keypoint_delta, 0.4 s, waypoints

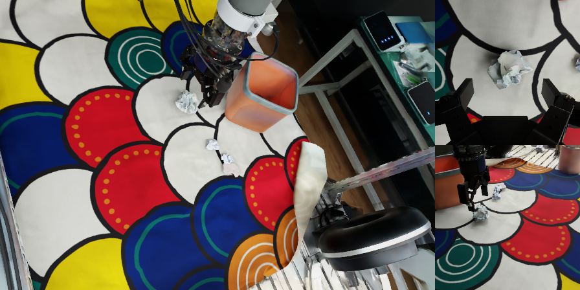R 181 589 442, 0 100 0, 57 0 -82, 87. Camera 659, 36 83 43, 92 -39 0

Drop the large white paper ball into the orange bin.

R500555500497501502502501495
